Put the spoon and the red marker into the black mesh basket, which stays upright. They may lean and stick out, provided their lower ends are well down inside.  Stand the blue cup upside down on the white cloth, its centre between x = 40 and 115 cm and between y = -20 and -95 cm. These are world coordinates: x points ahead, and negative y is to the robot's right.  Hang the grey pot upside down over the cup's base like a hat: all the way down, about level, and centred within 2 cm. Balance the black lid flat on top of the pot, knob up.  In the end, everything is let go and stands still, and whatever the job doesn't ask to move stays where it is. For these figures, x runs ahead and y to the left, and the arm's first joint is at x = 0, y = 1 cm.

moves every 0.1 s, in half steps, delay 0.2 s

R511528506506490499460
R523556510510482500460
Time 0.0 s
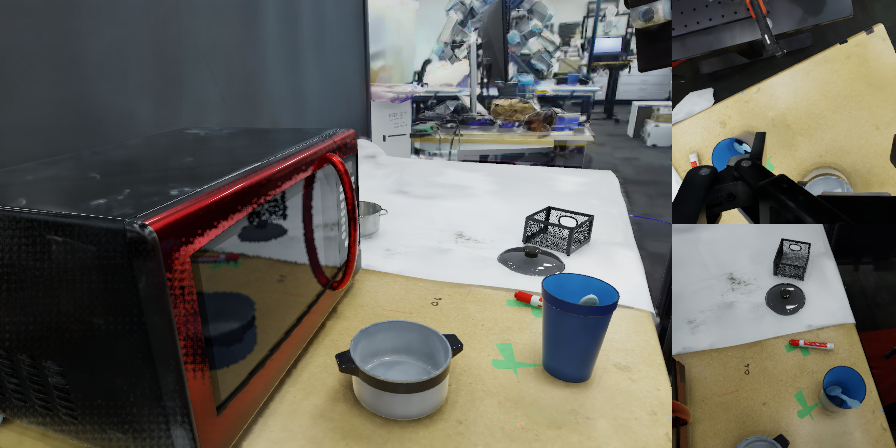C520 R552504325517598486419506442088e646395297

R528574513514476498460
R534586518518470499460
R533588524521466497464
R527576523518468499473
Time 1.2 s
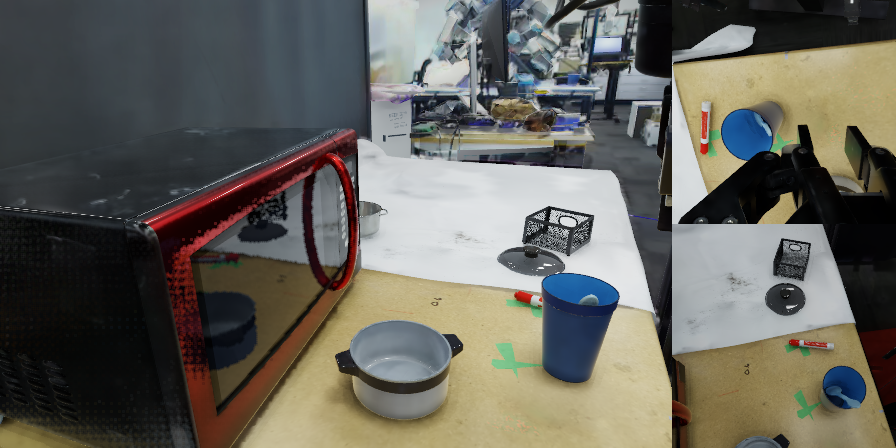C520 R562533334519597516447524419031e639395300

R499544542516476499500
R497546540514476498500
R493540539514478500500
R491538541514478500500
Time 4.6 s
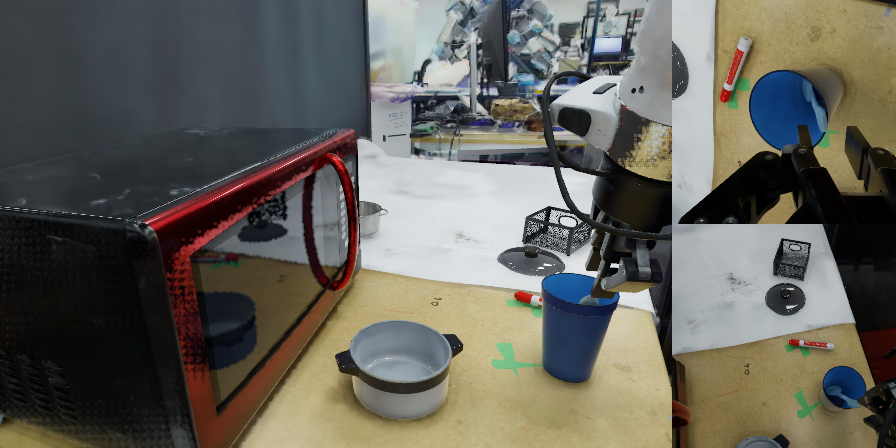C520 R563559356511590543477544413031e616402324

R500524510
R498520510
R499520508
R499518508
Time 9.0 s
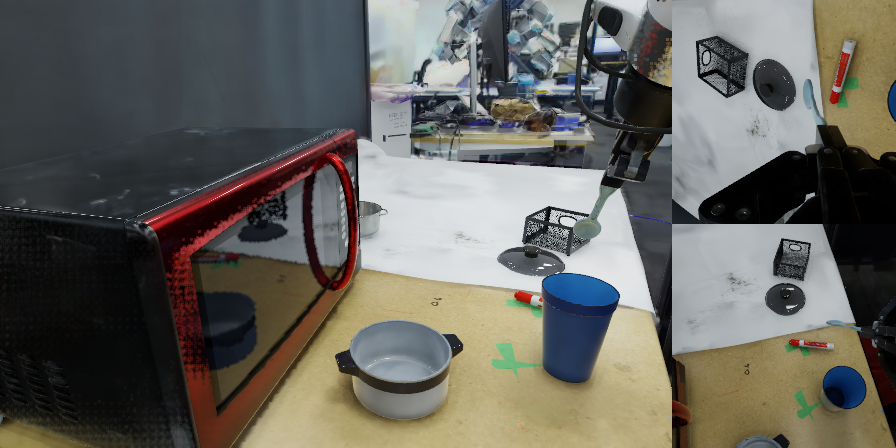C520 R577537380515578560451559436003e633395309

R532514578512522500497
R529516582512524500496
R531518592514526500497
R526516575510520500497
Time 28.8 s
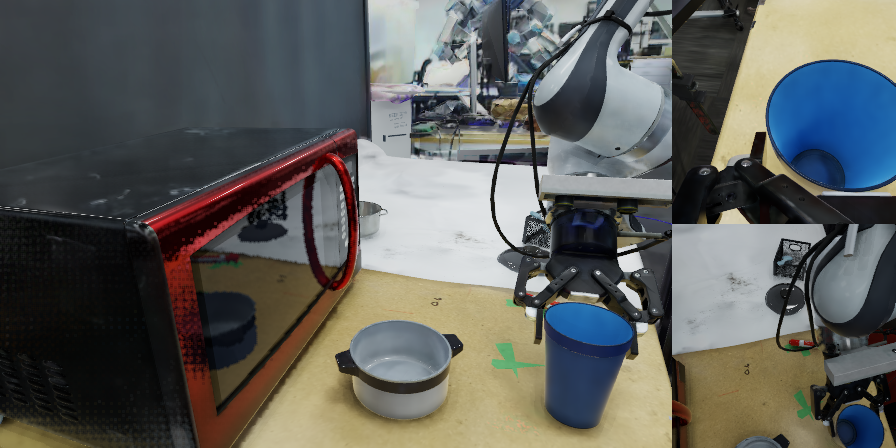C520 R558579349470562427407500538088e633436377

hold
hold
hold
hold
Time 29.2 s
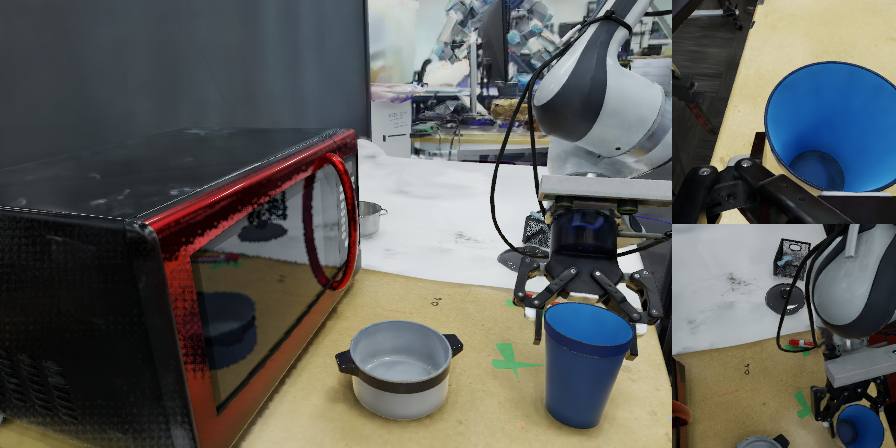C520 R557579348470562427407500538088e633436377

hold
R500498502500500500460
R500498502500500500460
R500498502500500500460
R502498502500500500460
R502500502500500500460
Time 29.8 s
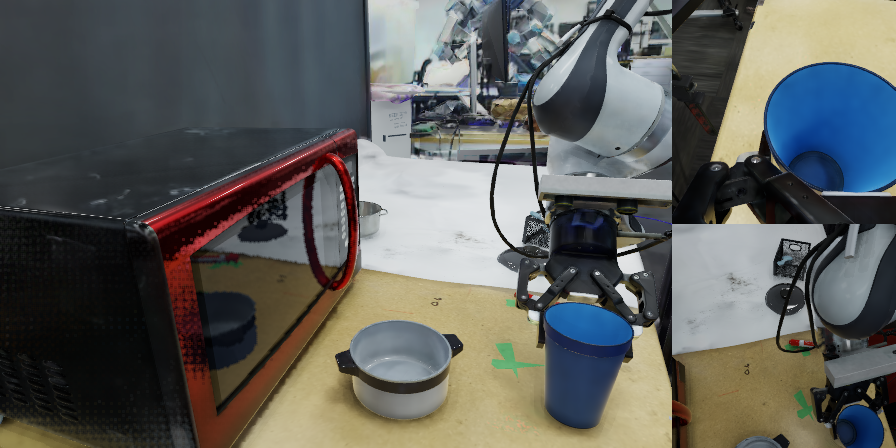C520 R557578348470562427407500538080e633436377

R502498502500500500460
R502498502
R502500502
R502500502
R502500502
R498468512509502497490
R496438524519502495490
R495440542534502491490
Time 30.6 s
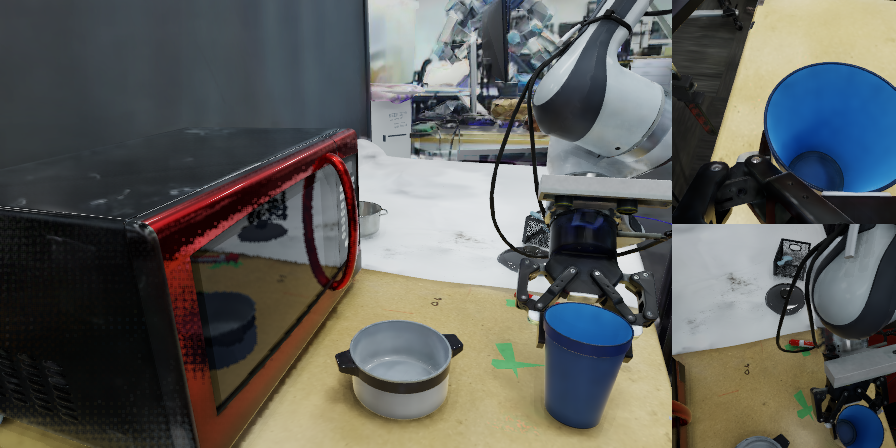C520 R557578348470562427407500538079e633435376

R500450551545500487490
R505468554554502483490
R506480552556502479490
R504488551556502479490
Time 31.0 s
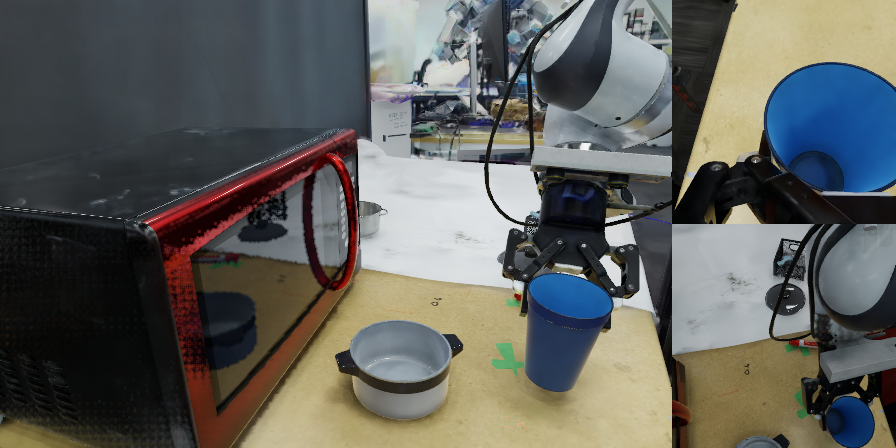C520 R554572356470572438408494538079e632427370

R503492553556500479490
R507500558557498477490
R508504562557498477490
R506506562557496477490
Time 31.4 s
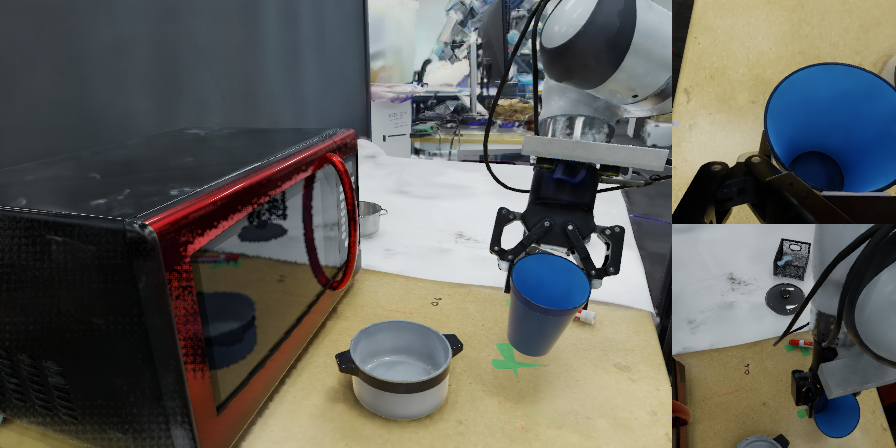C520 R552571365474588460408490537079e625418360

R504508560557496477490
R502512559555496477490
R501514557555496477490
R497516556553494476490
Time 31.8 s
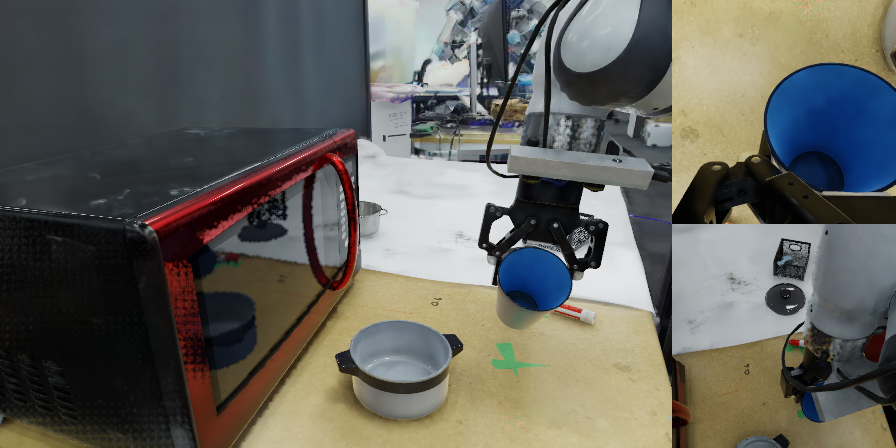C520 R552573376485598487406490533079e613415350

R495520556552494478490
R492526560554494479490
R491536565555492477490
R492544572555492477490
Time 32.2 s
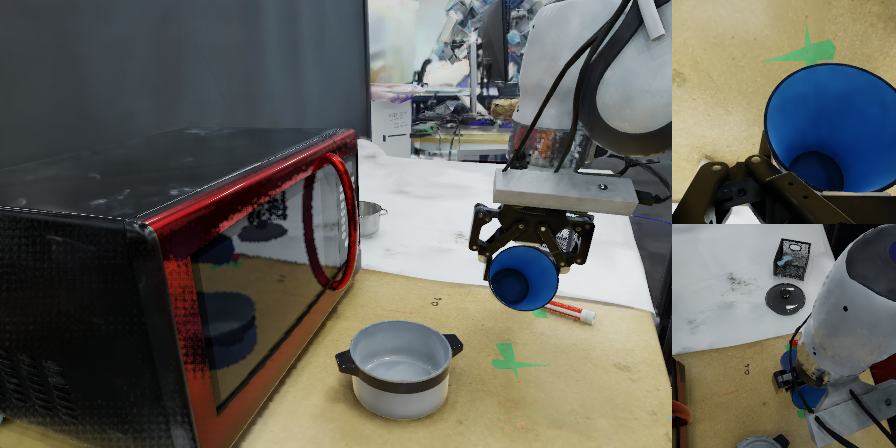C520 R552574384496599512404493528079e597417334

R489546577557490475490
R491540565543492483490
R490544557533494487490
R492546547524496492490
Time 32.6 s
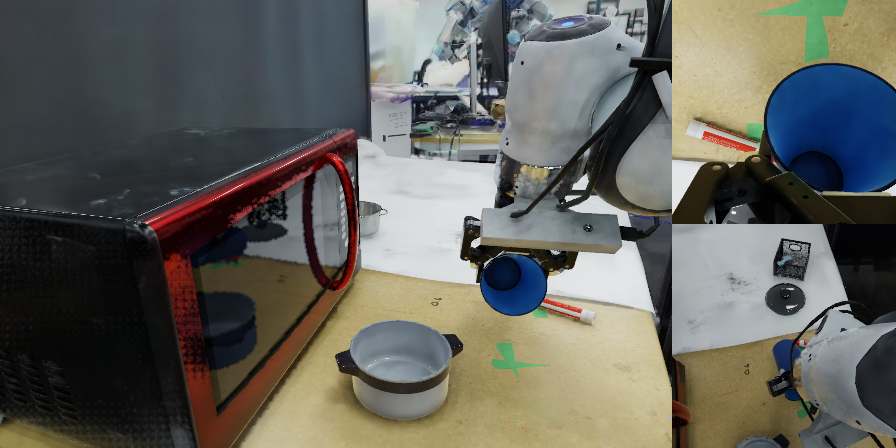C520 R552578390506593535403497524079e582426316

R497544542517498493490
R498538536515498494490
R497534528513498496490
R496530524513498496490
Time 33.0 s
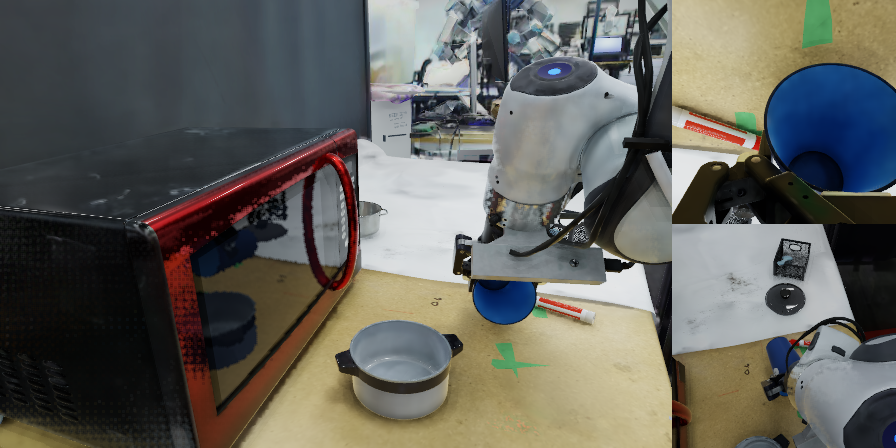C520 R551583395510589545402499522079e574437308

R497528520511498498490
R497528520511498498490
R497528518511500498490
R499522516511500498490
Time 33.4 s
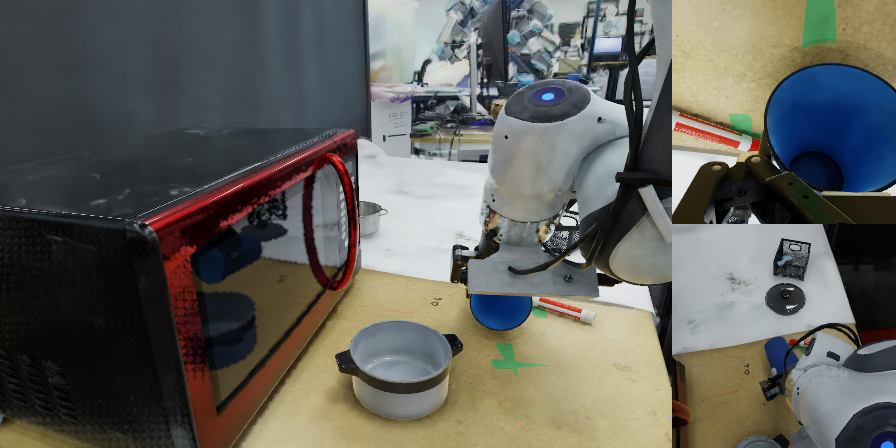C520 R551586397511587548402500521079e571442306

R498516514509500497490
R498512512506500499490
R498508512
R500508512
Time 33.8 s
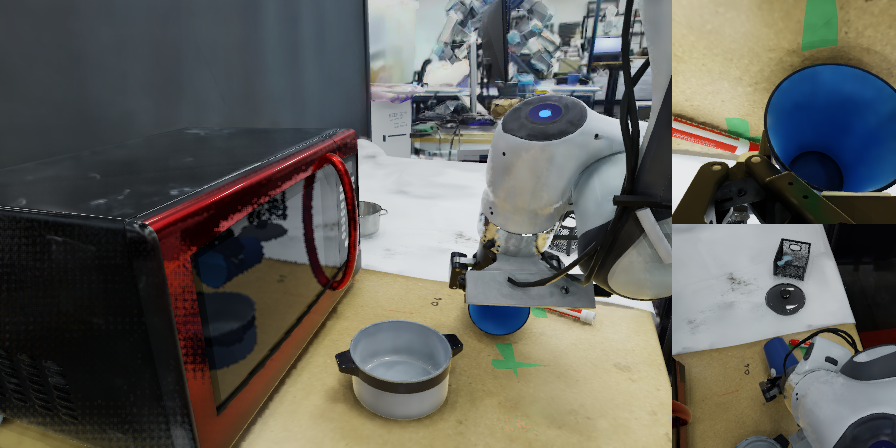C520 R551589397511586550402500521079e570446304

R500506510
R501508508
R501506506
R499504504
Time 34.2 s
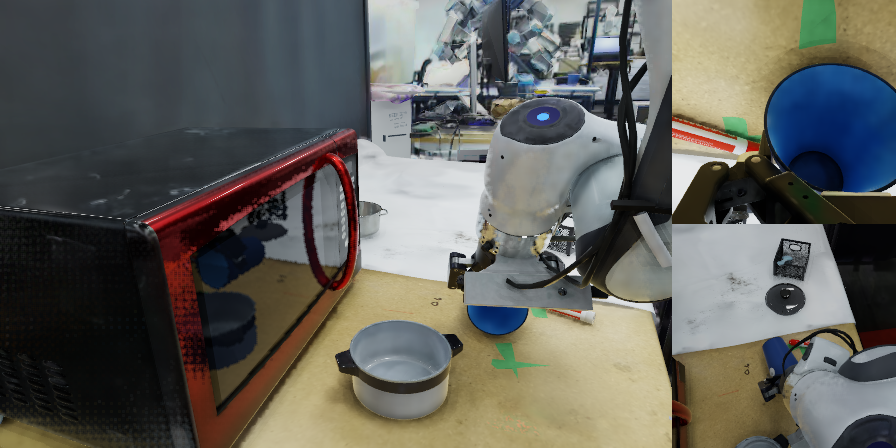C520 R551589398511585551402500521079e569447304

hold
hold
hold
hold
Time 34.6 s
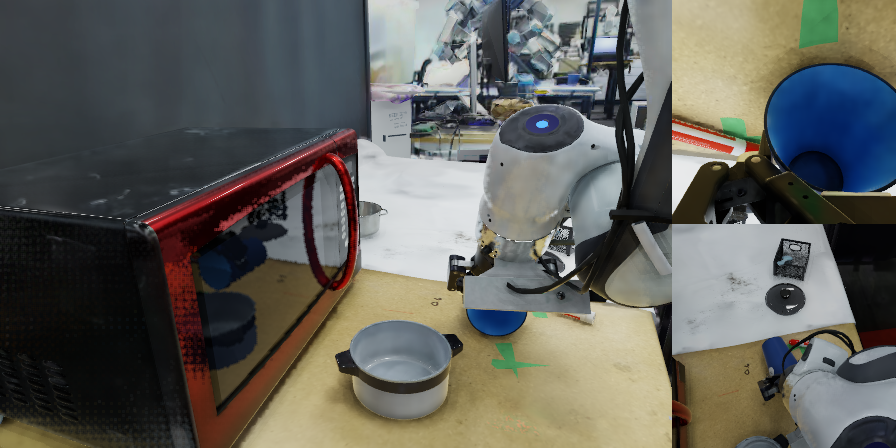C520 R551590399511585552402500521079e569448304

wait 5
R502498498500500500514
R503498496500500500509
R503498496500500500509
R503498496500500500505
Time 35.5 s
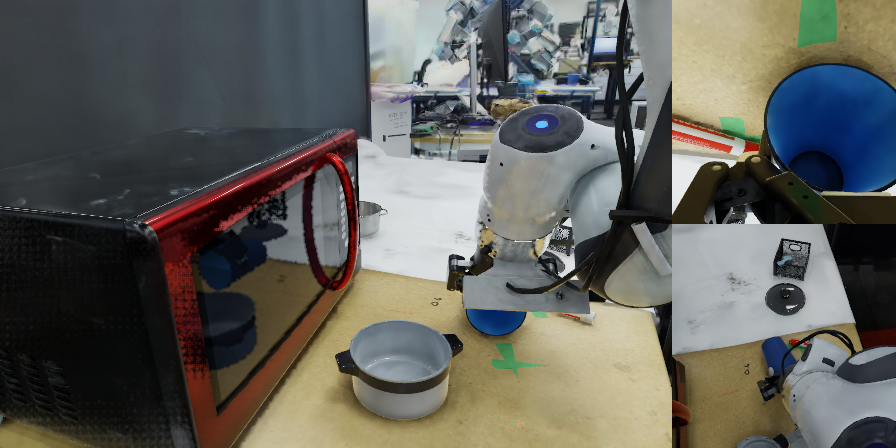C520 R551590399511585552402500521081e568449303

R503500496
hold
hold
hold
hold
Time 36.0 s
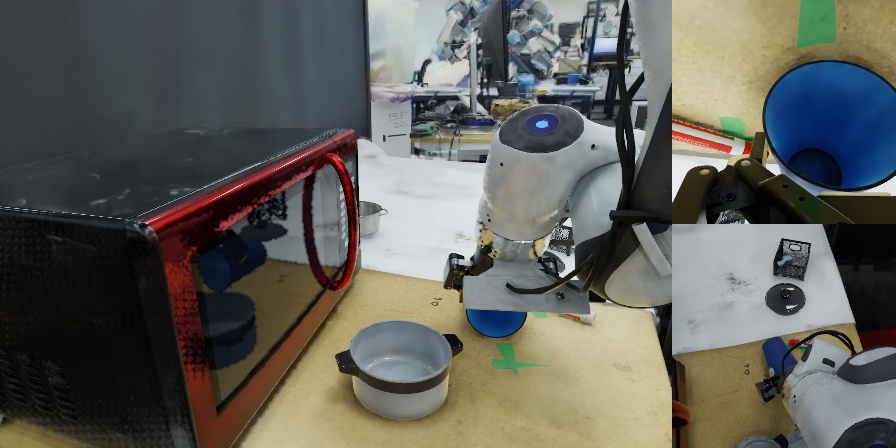C520 R551590399511585552402500521088e569449303

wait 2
R498488498483500503500
R497476493468500507500
R499472496454498509500
R498466502445496511500
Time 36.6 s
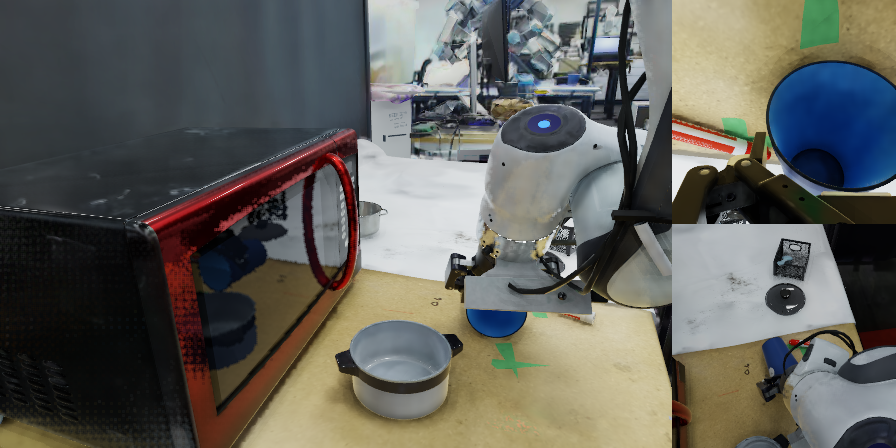C520 R551590399511585551402500522088e570447306

R498462514441496513500
R495462519441496513500
R490466523443494513500
R490472525445492511500
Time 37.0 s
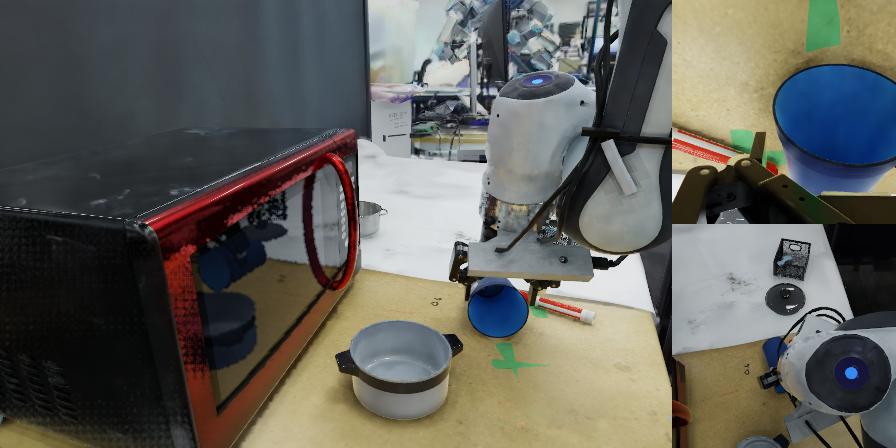C520 R553589398507595530403500524088e579435328

R490484523445490511500
R492492521445492511500
R490500521445494511500
R488504520445494513500
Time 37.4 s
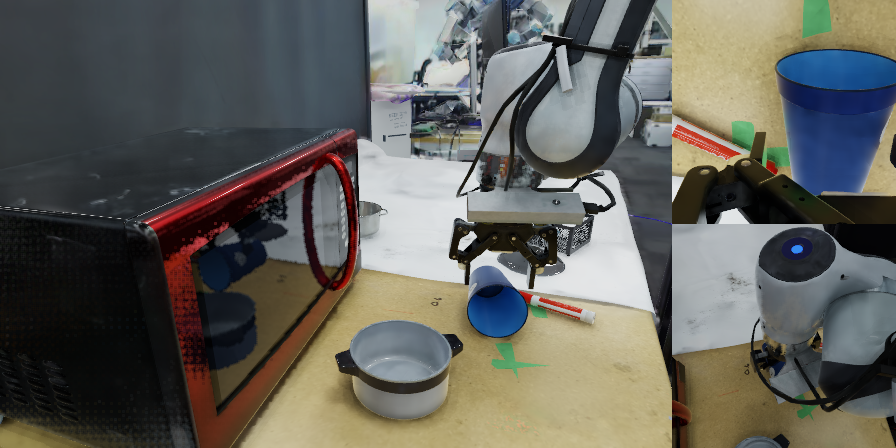C520 R553585401501600503403500524088e597428351

R485514520445494513500
R482522521445496515500
R482526523445496515500
R481526527444498517500
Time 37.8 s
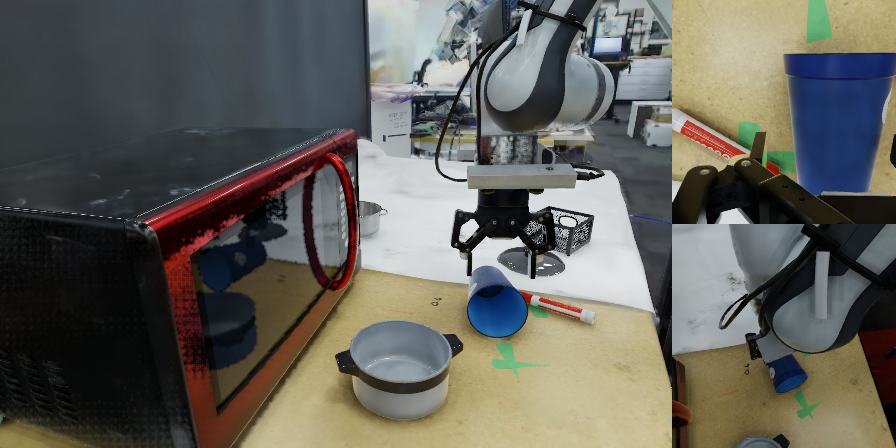C520 R555584403497597477403502523088e608430363

R482528525444498517500
R482528525446498517500
R480526521459498515500
R479526517465498514500
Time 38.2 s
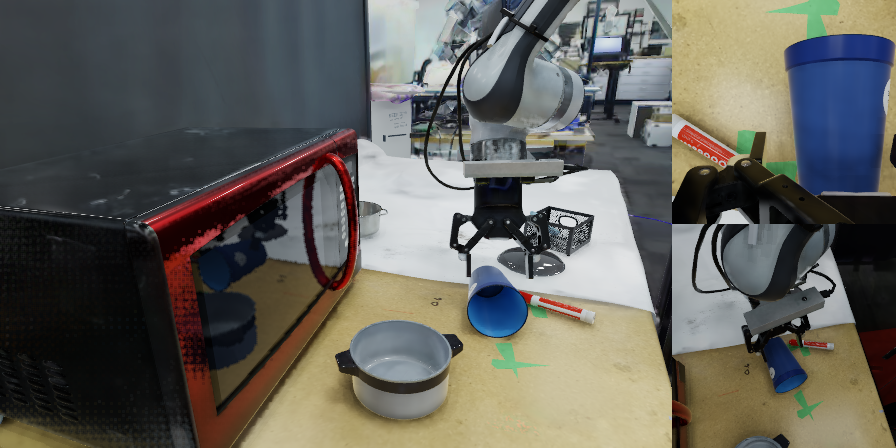C520 R555586405492588453402503522088e614440373

R480524509465500513500
R483522505464500512500
R486516510472500512500
R489514514482500509500
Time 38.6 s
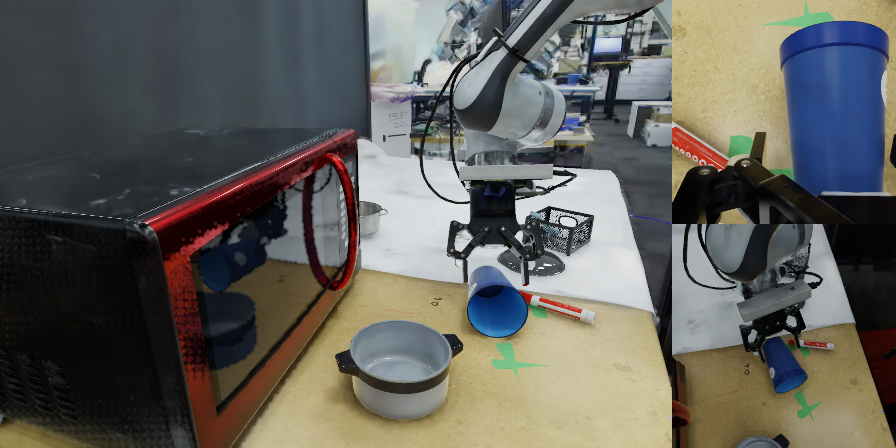C520 R554589405489578439402503521088e615452379

R491508515488500508500
R494502511493500507500
R496498510493500505500
R498496510493500505500
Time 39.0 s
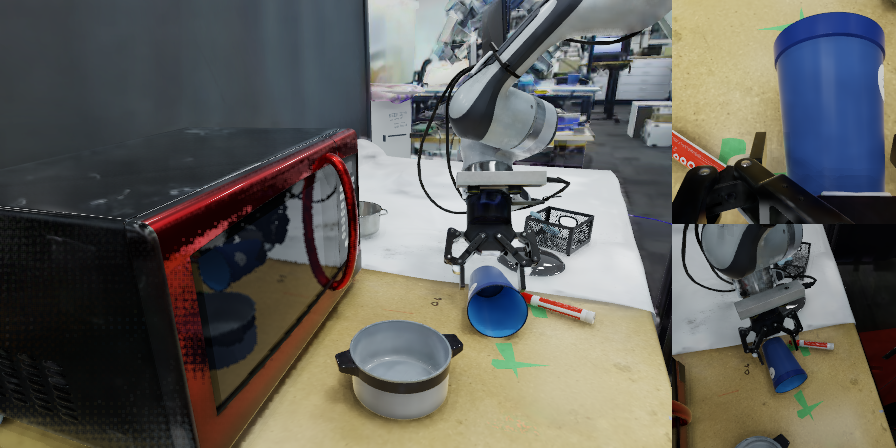C520 R553591405487573433402502521088e616459381

R500498510495500505500
R501502508
R499504504
hold
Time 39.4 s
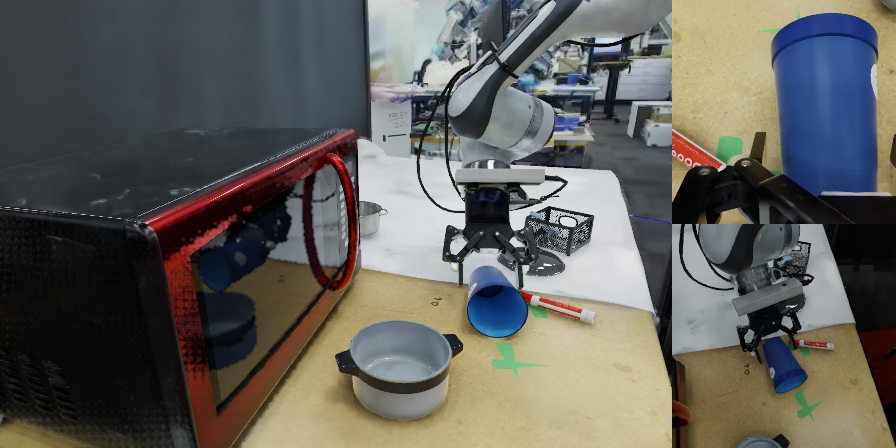C520 R552590406486572432402501521088e616461382

R498500498
R499498496
hold
hold
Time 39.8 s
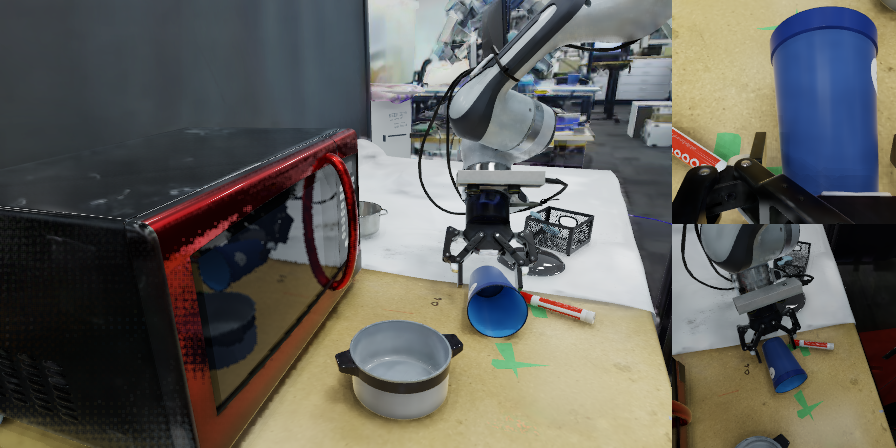C520 R552591406485571431402500521088e617462382

hold
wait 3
R502498498500498498460
R502498498500498498460
R502498498500500498460
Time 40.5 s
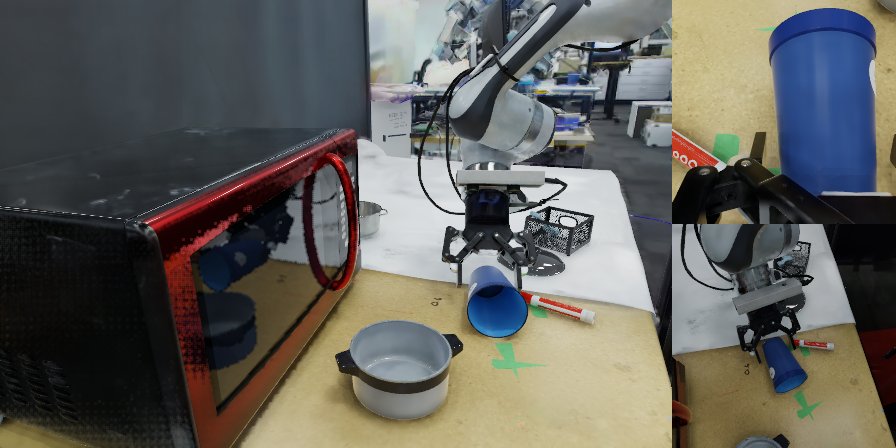C520 R552591406485571431402500521087e617462382

R504498501500500498460
R504498501500500498460
R506498501500500498460
R504498501500500498460
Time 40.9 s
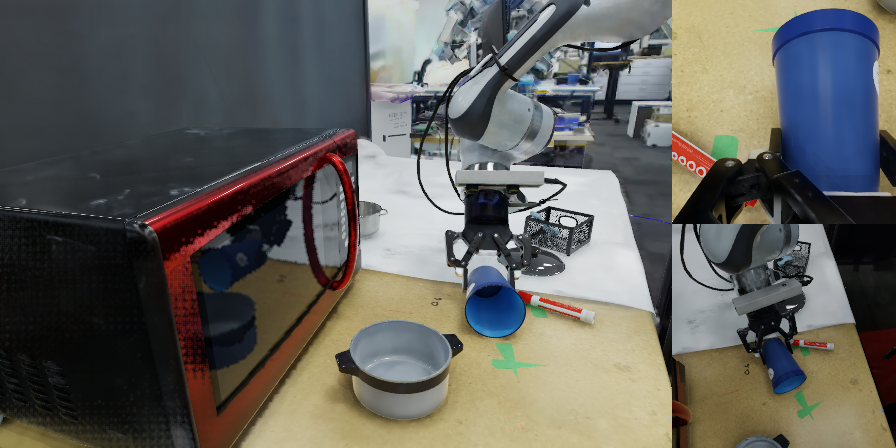C520 R552591406485571431402500521068e617462382

hold
hold
hold
hold
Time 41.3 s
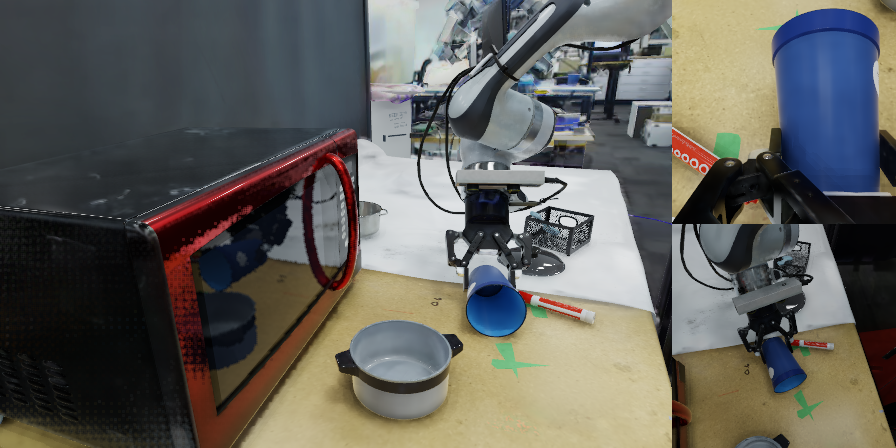C520 R552591406485571431402500521068e617462382

R503454509507500495490
R505410519515500492490
R510382538529500485490
R514372551540500478490
R519378558549500474490
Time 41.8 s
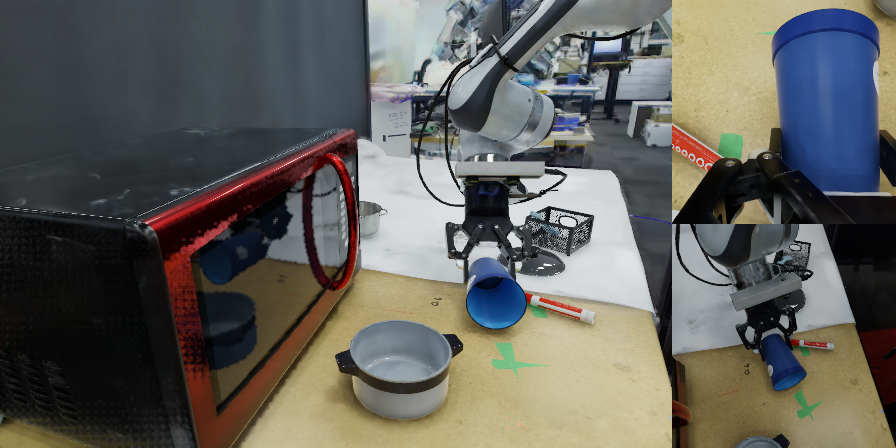C520 R552585408486573433402501521068e616457380

R523390559553500472490
R527400557556500471490
R529404560555500473490
R526412561555500473490
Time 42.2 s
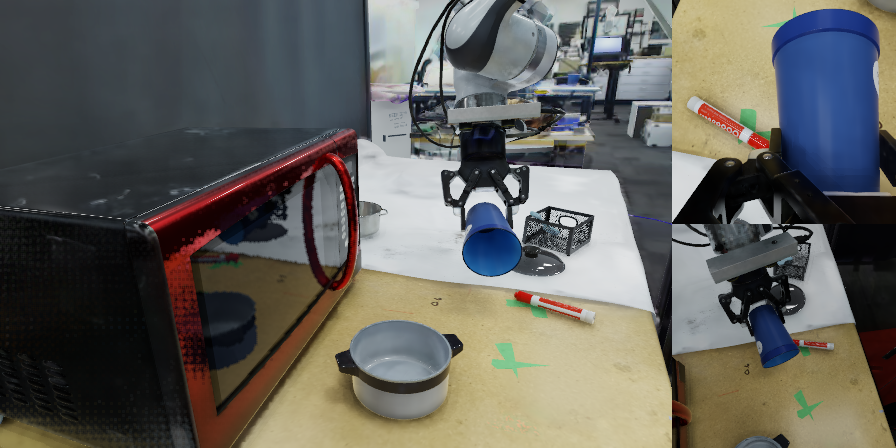C520 R553565417495586450403507522068e615438372

R524416563555500475490
R519432566555500475490
R515444567555502477490
R511466571556502479490
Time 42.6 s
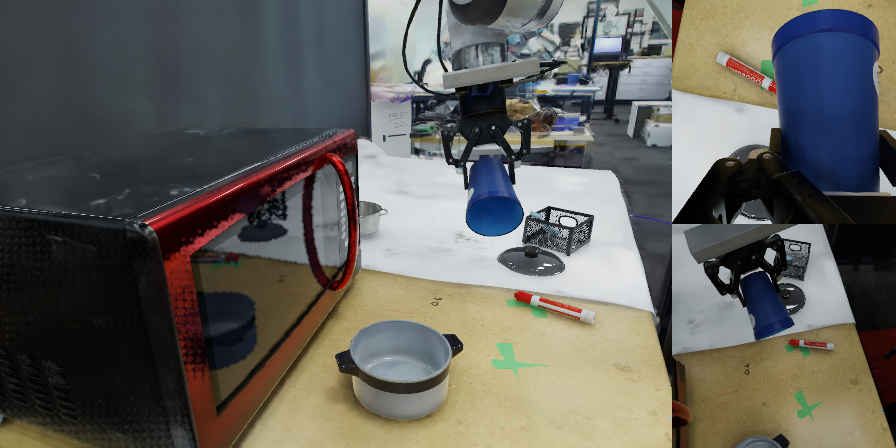C520 R556550427507596473404514525068e613425362

R506484572556502481490
R502506573556502483490
R498522575555502485490
R493542576555500487490
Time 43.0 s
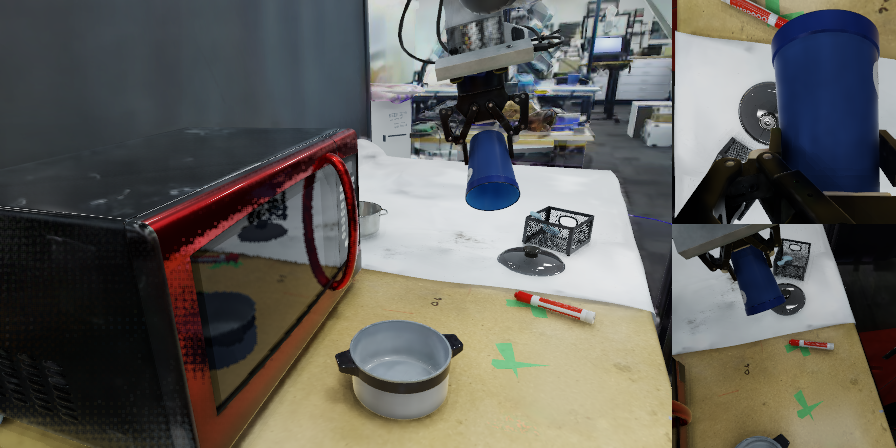C520 R559543437518598499407518532068e610420355

R487558577555500487490
R483576578555500489490
R477590579552500490490
R474580561539498494490
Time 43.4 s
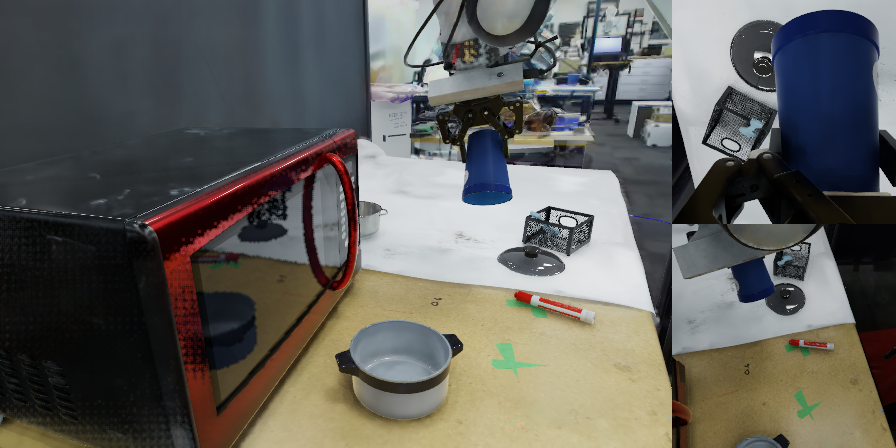C520 R561545447527593525410516540068e605421352

R471582564539498494490
R467582574544498493490
R469570566536496494490
R465580567538494492490
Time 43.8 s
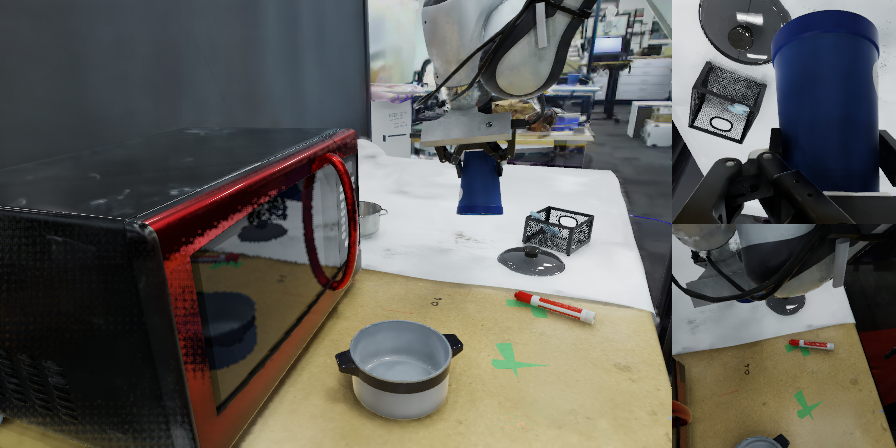C520 R561554455533584542412511546068e596428351

R463584567538494492490
R465578563536492494490
R465582553527492494490
R467582541521490495490
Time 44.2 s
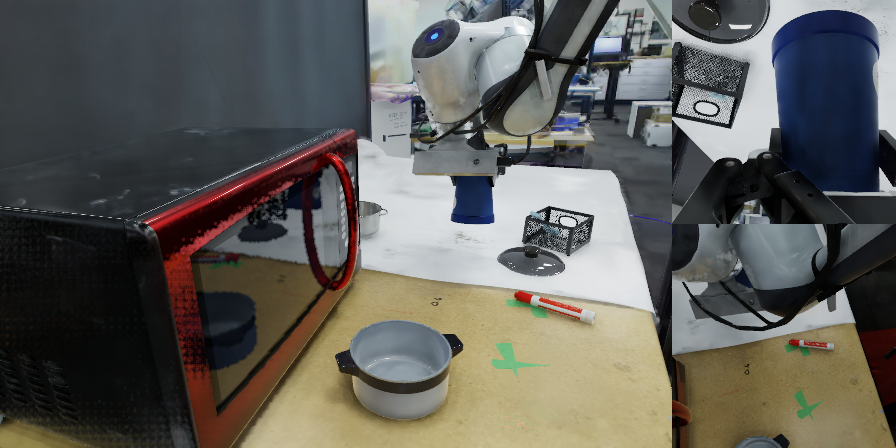C520 R561560463537574556414505551068e588438350

R468578533515490496490
R471572528512490498490
R472566524509488497490
R474562520506488499490
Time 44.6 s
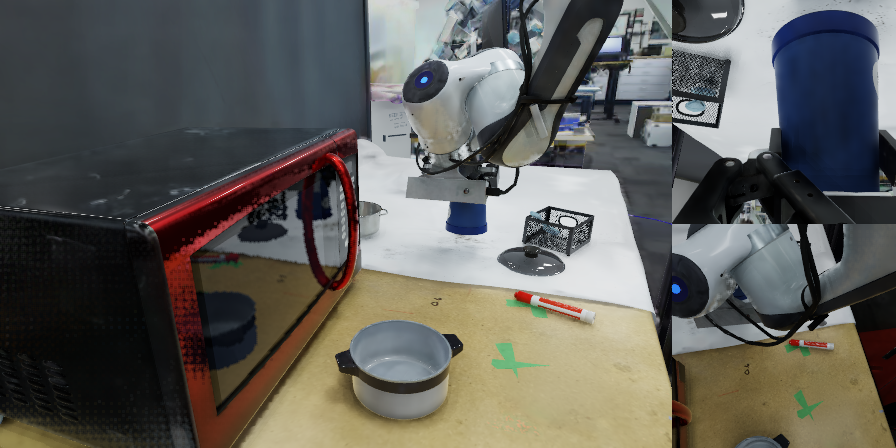C520 R560566467540567563415502552068e582448350

R475560518506488499490
R475558514504488499490
R476560512504490499490
R476558510504490499490
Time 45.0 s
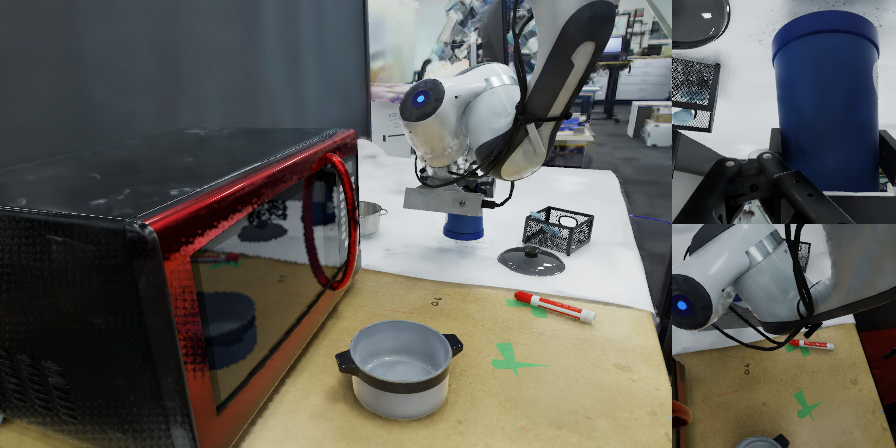C520 R559570469540564565415501552068e580453350

R478552509502490498490
R481548507502488498490
R481544505500488498490
R481542503500488498490
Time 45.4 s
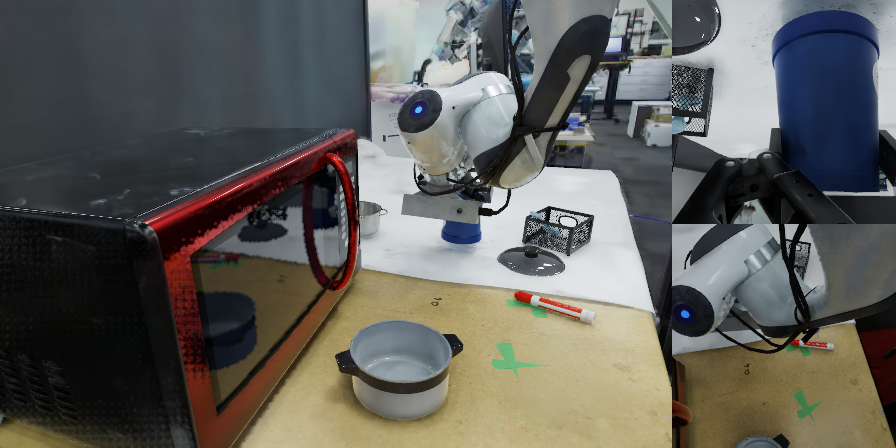C520 R559572470541563567415500552068e579456351

R482542501498490500490
R482542501498490500490
R484540499498492500490
R488532500498494500490
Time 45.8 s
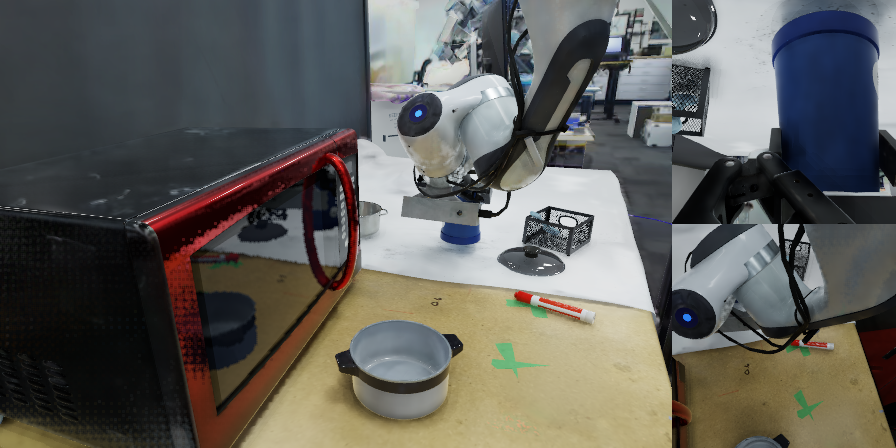C520 R558573471540562568414500551068e579457351

R492518501
R495506503
R499496504
R502494502
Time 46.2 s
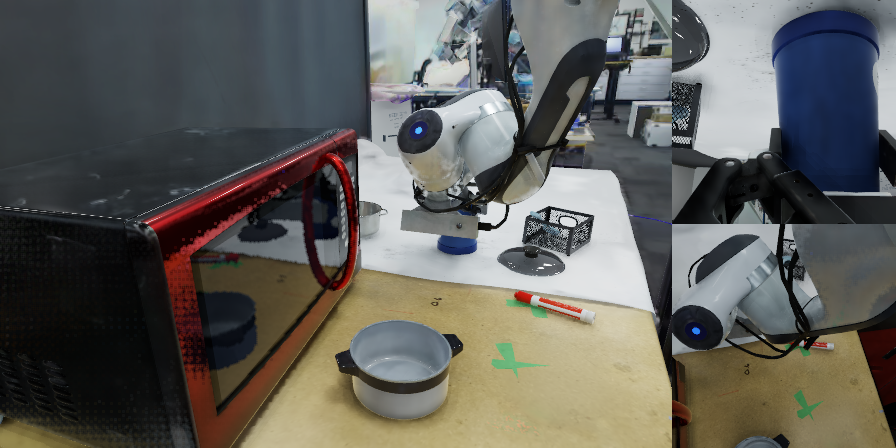C520 R556578470538562569412501548068e578461351

R504494499
R503496494
R501496492
R501496492
